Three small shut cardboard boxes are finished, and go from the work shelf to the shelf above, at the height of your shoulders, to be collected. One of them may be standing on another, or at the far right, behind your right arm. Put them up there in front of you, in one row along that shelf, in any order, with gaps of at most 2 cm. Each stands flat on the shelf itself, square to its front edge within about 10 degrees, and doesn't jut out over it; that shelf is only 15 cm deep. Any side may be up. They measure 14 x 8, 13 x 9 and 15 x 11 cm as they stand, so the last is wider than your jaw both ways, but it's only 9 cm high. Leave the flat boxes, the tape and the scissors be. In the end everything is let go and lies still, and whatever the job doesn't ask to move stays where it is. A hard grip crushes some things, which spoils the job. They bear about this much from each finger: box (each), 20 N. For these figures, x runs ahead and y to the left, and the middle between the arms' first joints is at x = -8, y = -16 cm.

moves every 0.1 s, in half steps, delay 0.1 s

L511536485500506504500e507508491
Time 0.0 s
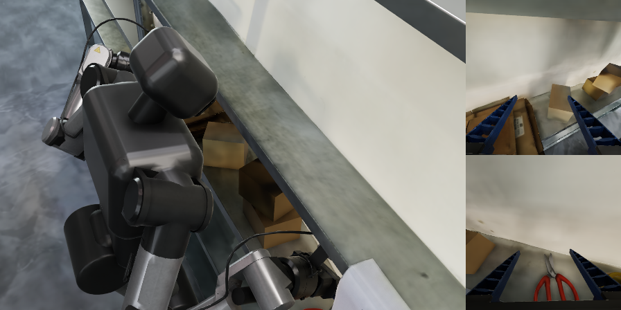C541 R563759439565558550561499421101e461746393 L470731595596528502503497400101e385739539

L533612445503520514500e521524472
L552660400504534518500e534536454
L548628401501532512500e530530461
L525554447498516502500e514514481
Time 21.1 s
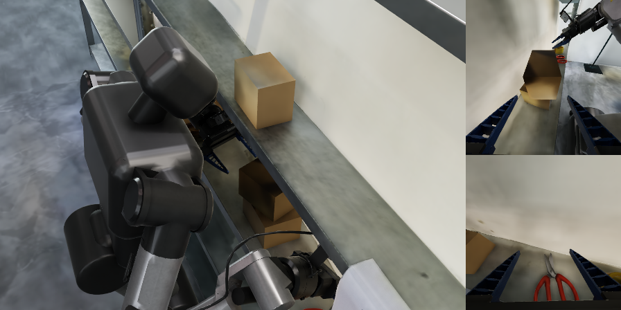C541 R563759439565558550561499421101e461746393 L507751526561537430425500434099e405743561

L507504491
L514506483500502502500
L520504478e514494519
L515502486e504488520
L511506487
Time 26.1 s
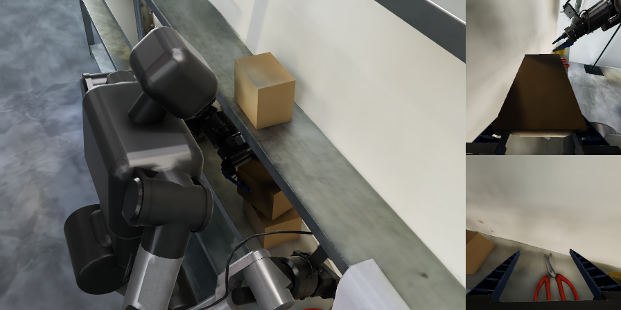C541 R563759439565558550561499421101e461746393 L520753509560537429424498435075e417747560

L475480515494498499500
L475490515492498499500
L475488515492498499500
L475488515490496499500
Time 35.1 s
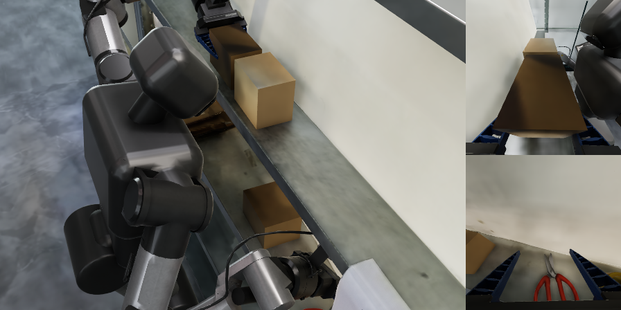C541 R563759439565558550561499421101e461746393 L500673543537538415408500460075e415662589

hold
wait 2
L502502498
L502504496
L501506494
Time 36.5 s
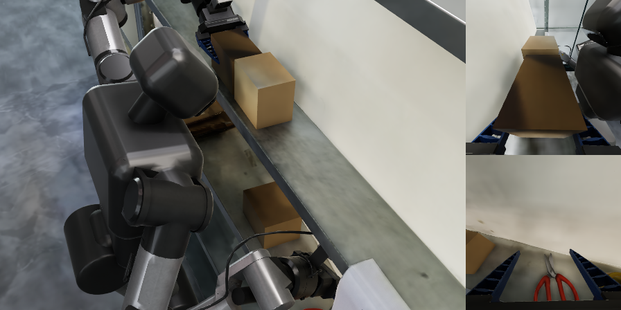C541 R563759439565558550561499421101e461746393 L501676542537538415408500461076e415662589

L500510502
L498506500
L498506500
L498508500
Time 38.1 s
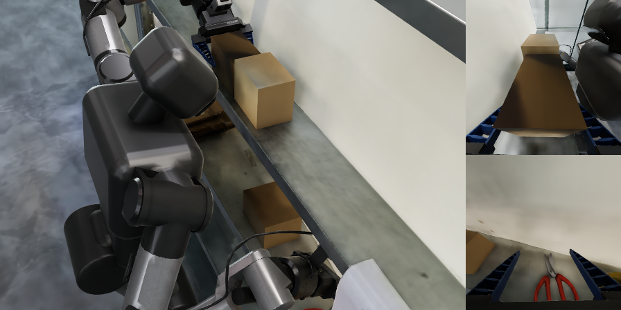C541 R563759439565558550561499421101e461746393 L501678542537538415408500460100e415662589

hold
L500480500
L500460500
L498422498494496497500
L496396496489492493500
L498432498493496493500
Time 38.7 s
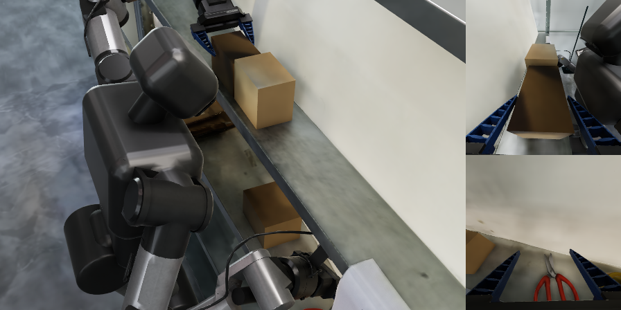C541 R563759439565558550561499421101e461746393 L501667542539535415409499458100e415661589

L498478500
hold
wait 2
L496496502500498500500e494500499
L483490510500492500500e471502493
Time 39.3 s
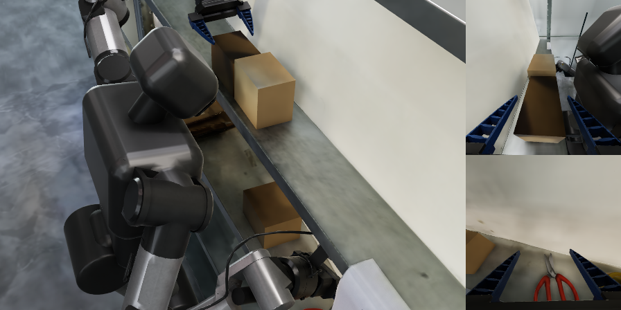C541 R563759439565558550561499421101e461746393 L501661542541532415410500457100e413661588

L466482521500482498500e442504484
L453476529500474496500e419508474
L441474530500470496500e406514463
L434474527500466496500e401520452
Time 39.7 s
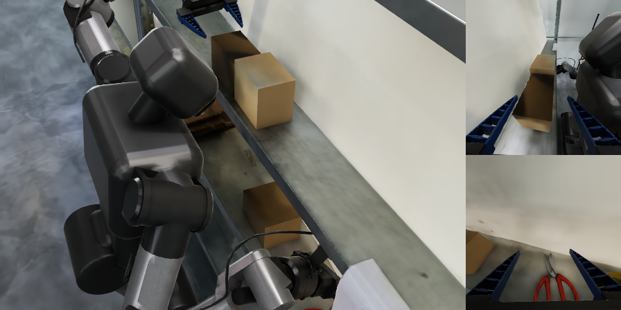C541 R563759439565558550561499421101e461746393 L494658546552531421417500445100e402662584

L432478525498464496500e400524442
L434482521498466496500e407528435
L439488514498468496500e419530434
L448492507498472496500e434532438
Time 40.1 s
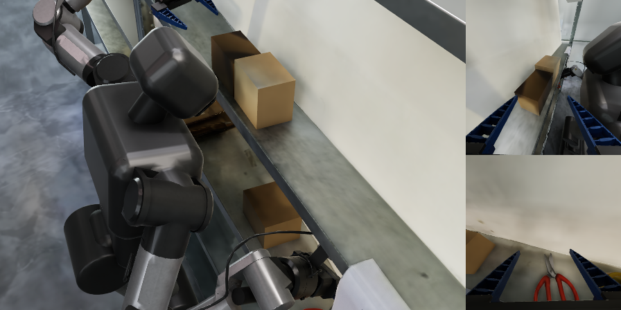C541 R563759439565558550561499421101e461746393 L480654551571529435433500426100e384667573

L462496504498478496500e451526451
L478498502498486496500e471518469
L492498501e489508487
hold
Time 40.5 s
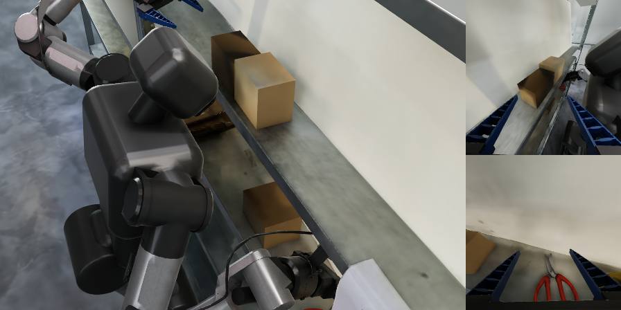C541 R563759439565558550561499421101e461746393 L474653552579526445443500418100e375671564

hold
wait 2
R495504515500496502500e502504504
R483514552504482504500e510512517
R464522600508462503500e517522534
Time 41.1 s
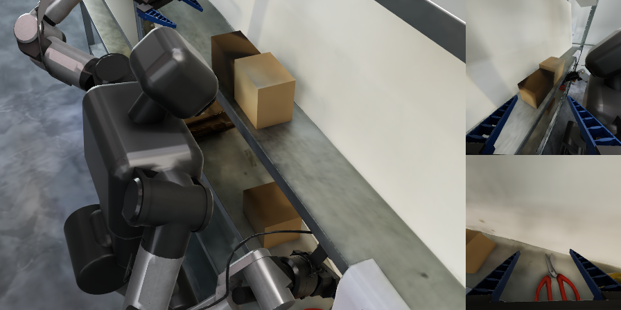C541 R563760442563558552564500423101e462746394 L474653552579526445443500418100e375672564

R444522642512446503500e525528550
R426510668518436500500e534530559
R411492680522430496500e537528565
R402476668523428492500e537524565
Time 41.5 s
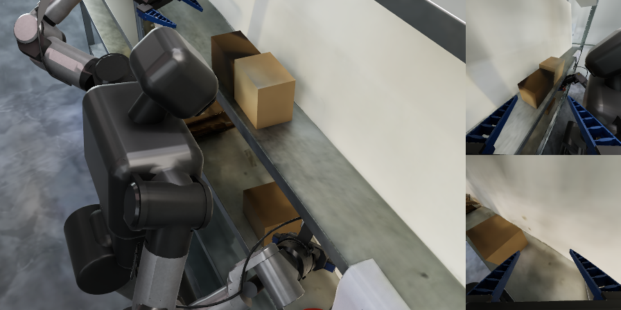C541 R549763470536553577589505455101e466751403 L474653552580526445443500418100e375672564

R404464644523434488500e532518559
R420464608521450488500e523512548
R448476565513468491500e513506531
R476490526506488497500e505502514
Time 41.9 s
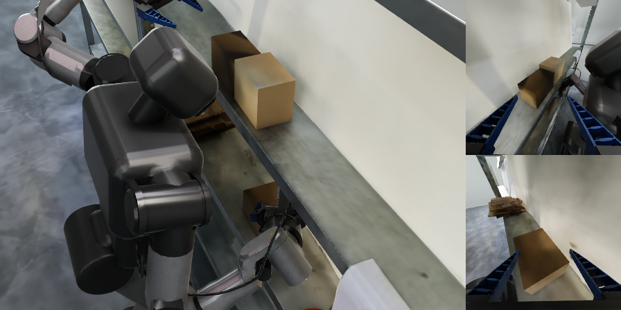C541 R532758496504539592600501495101e472755413 L474653552580526445443500418100e375672564

R495496507
hold
hold
hold
R500502504500500500460
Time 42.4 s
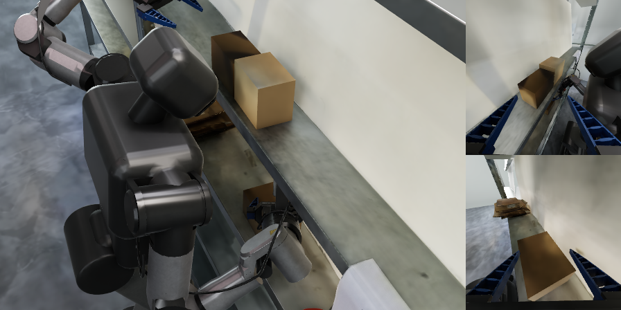C541 R530757498501538593600500498101e472755414 L474653552580526445443500418100e375672564

R501506506500500500460
R501508506500500500468e509494467
R501508506500500500487e512490455
R496512500
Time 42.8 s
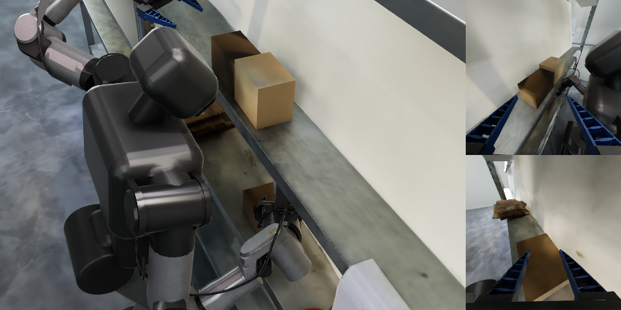C541 R531757500502536593600500498058e473754412 L474653552580526445443500418100e375672564

R498510502
R500510504e513490467
R500512504e518486456
R496516502
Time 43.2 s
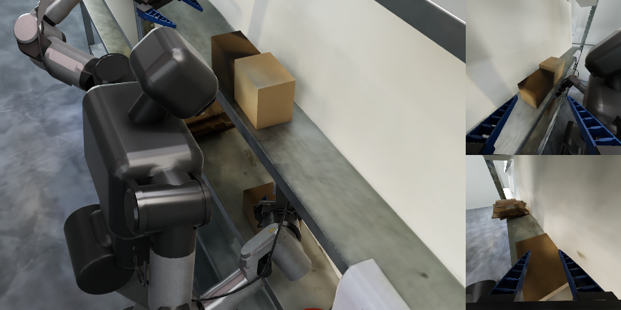C541 R531758501502536593600500498056e475753407 L474653552580526445443500418100e375672564

R498510502
R500508502e514490475
R502508504e515490472
R498514502
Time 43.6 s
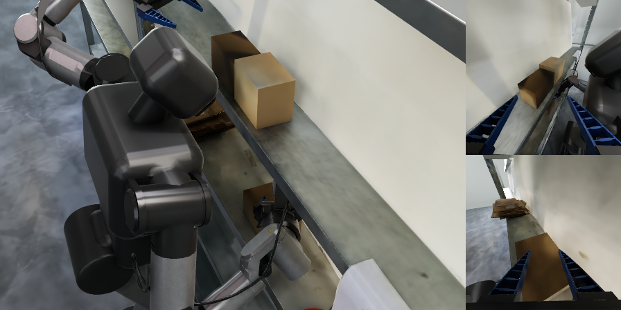C541 R530759502502537593600500498056e476752403 L474653552580526445443500418100e375672564

R498512504
R500508502
R502506504
R503508506
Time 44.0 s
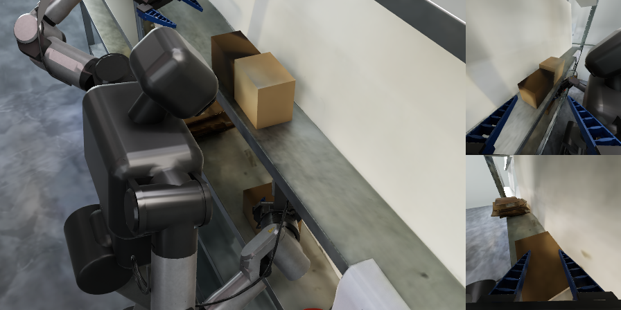C541 R530761502501537593600500499056e477751401 L474653552580526445443500418100e375672564

R501508506
R501508506e506498497
R502506504e508498495
R502510502
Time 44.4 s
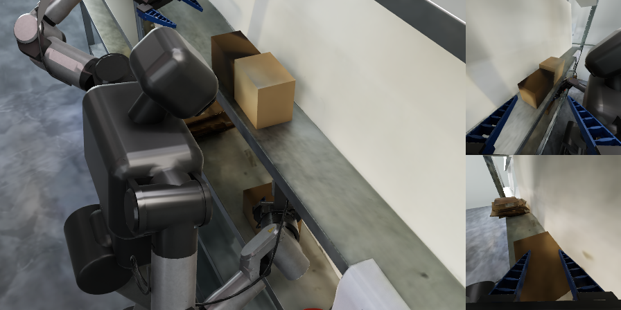C541 R530762504501537593600500498056e477751402 L474653552580526445443500418100e375672564

R502510504
R500510504
R501508506
R500506504
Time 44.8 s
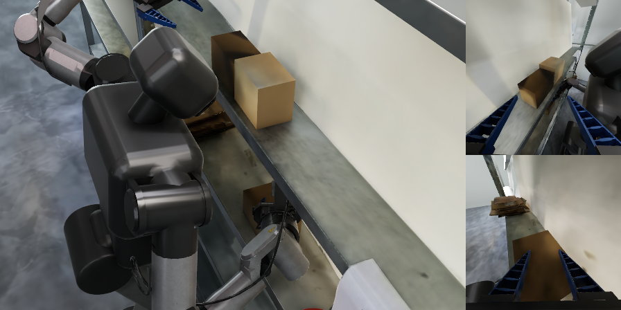C541 R530764504501537593600500499056e477751402 L474653552580526445443500418100e375672564

R502508502
R502510500
R502512500
R500512500
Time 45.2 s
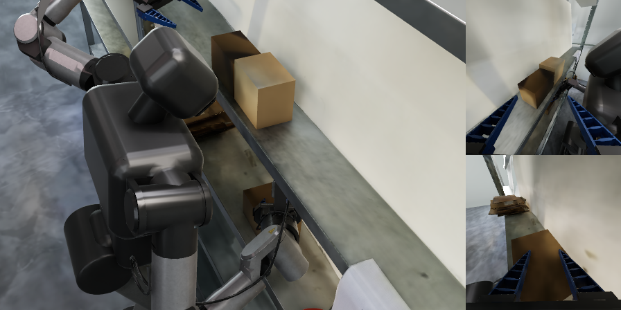C541 R530765505501537593600500499056e477751402 L474653552580526445443500418100e375672564

R500508500
R500506500
R500508500
R500510500
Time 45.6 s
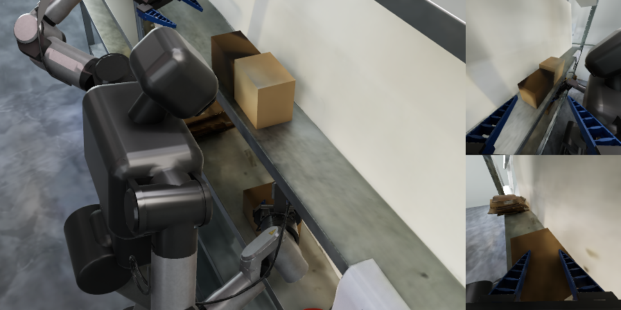C541 R530766505501537593600500499056e477751402 L474653552580526445443500418100e375672564

R500510500e505496493
R500510500e505496491
R500514496
R500514496
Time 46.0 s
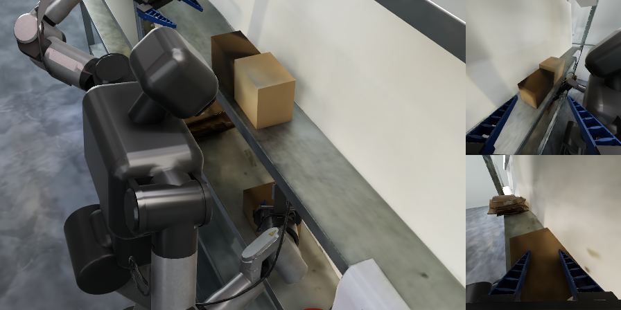C541 R530767505502536593600500498056e477751402 L474653552580526445443500418100e375672564

R500500500500500500500
hold
hold
hold
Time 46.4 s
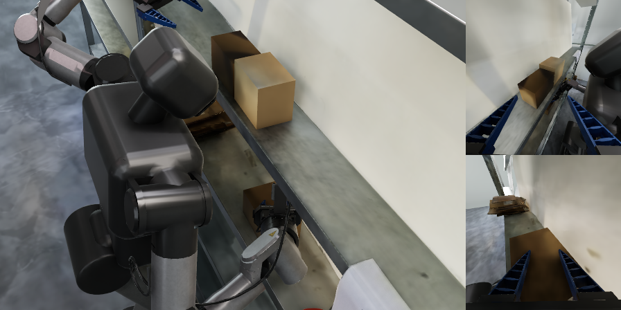C541 R530767505502536593600500498056e477751402 L474653552580526445443500418100e375672564

hold
R500506498
R500508500
R491506491
R482504482
R484506483
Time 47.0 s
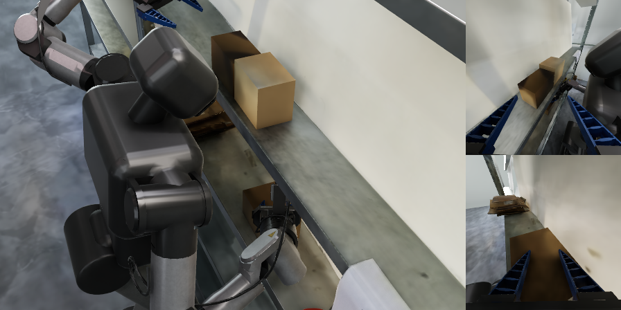C541 R529767505502536593600499498056e476751401 L474653552580526445443500418100e375672564

R486506483
R482506478
R486506481
R484506481
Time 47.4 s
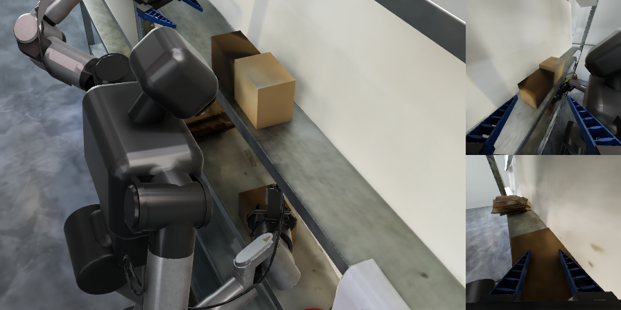C541 R526767501502536593600500498056e471750398 L474653552580526445443500418100e375672564

R480506480
R484506483
R486506481
R482506478
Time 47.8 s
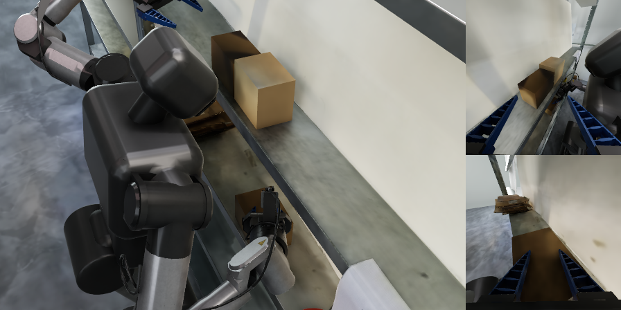C541 R523767499502536593600500498056e468749396 L474653552580526445443500418100e375672564

R486506481
R484506481
R480506478
R484506481
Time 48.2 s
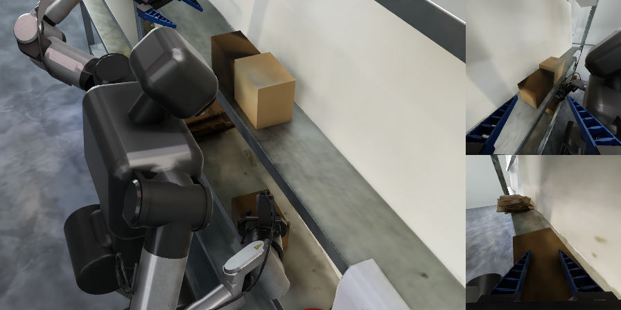C541 R519767495502536593600499498056e464747394 L474653552580526445443500418100e375672564

R486506481
R482506480
R484506483
R489506487
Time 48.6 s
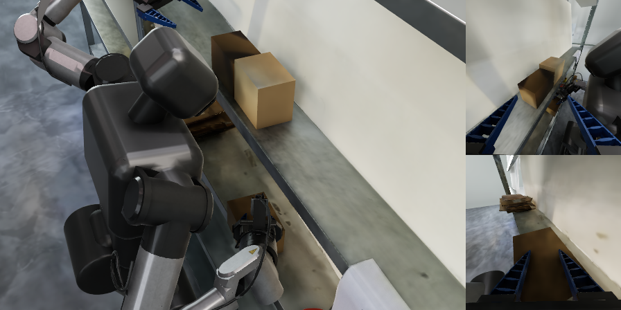C541 R517767493502536593600499498056e460745392 L474653552580526445443500418100e375672564

R491506487
R493498491498500500504
R497488494
R496480484503494488540
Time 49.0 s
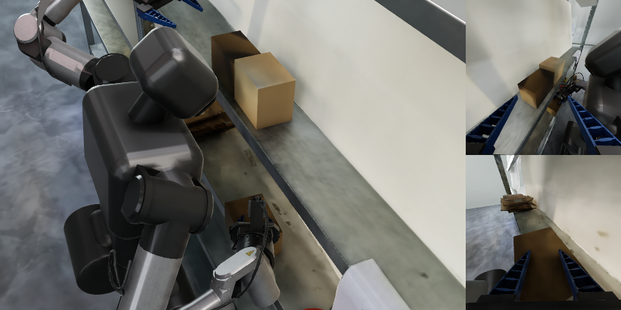C541 R515766491502536593600500498059e458743390 L474653552580526445443500418100e375672564

R493476475508490475540
R491492469507490473528
R491504469507492473510
R496510476504496481500
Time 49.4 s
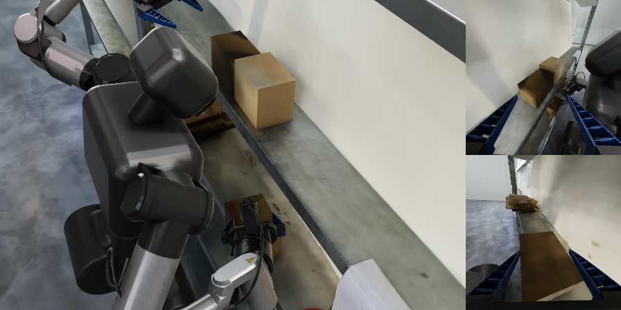C541 R514763487501531595598482505099e455741388 L474653552580526445443500418100e375672564

R498510478506496481500
R496510476508494475500
R498512480504496483500
R498512480506496481500
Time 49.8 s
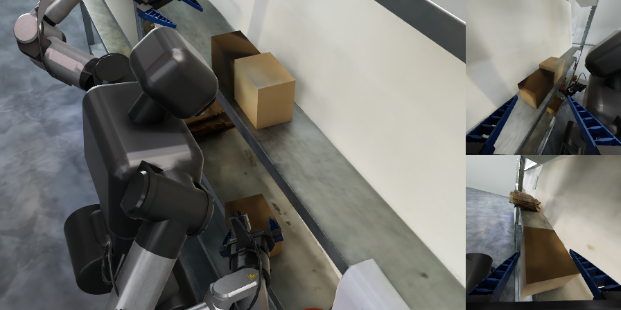C541 R512765483501527596594466509100e451740388 L474653552580526445443500418100e375672564

R500512476507496473500
R500514480504498481500
R500512482504498481500
R498512478507496473500
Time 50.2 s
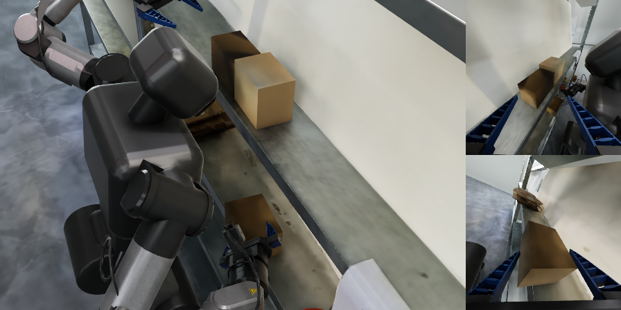C541 R512767479501522598585448511100e449740390 L474653552580526445443500418100e375672564

R498512482504498481500
R498514482504500481500
R498514478507498471500e497490490
R498512482504500481500e502488482
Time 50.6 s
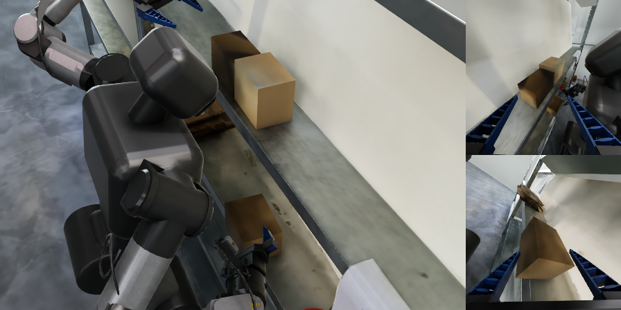C541 R511769476502518598575434510100e447740391 L474653552580526445443500418100e375672564

R494514484502498484500
R494512482504496476500
R498512484504498480500
R501510486504500481500e505494489
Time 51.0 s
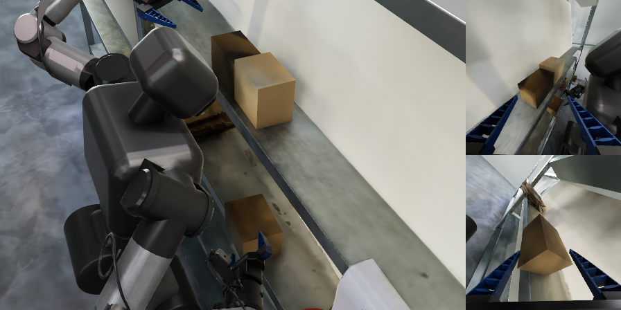C541 R510771472503515599563423510100e447738389 L474653552580526445443500418100e375672564

R499510486504500480500e507492485
R494516484502498480500
R497510490501498488500
R499506492503500490500
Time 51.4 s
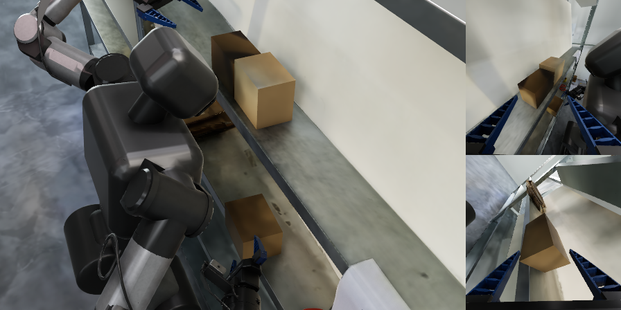C541 R509773470503512599551415509100e447738388 L474653552580526445443500418100e375672564

R499506492504500483500e507494487
R499508490504500483500e510492483
R495510490501498486500
R497506494501500492500
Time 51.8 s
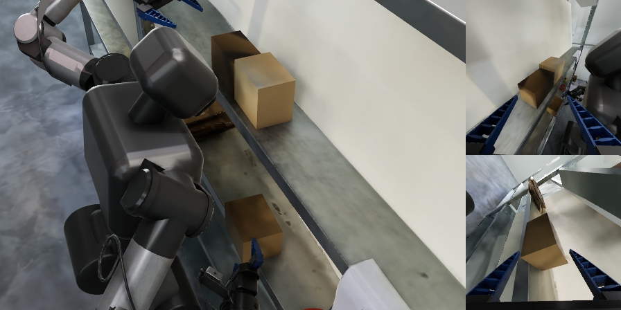C541 R509775468504509600541409507100e448737387 L474653552580526445443500418100e375672564

R500504496501500490500
R501504494503500486500e509496489
R501506492502500484500e513496487
R499510492502498484500
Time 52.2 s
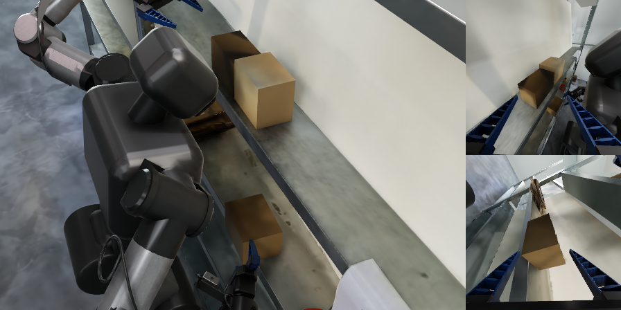C541 R508775467504507600532405506100e449737386 L474653552580526445443500418100e375672564

R500506496503500490500
R502504498503502486500
R502506496504500478500e511500493
R501508494504500478500e517500490
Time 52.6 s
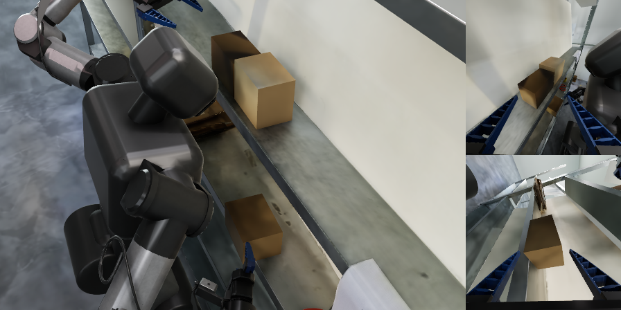C541 R508776466504505600520402504100e450738386 L474653552580526445443500418100e375672564

R500510498504500478500
R500508502506500475500
R502506504506500477500
R504504502503500490500e511500493
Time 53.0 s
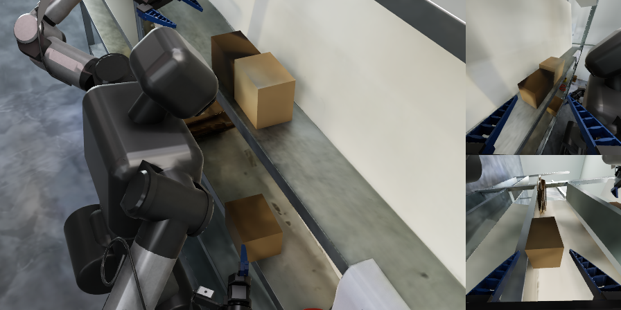C541 R507778466504501600503400501100e452739387 L474653552580526445443500418100e375672564

R504502500e509494487
hold
hold
hold
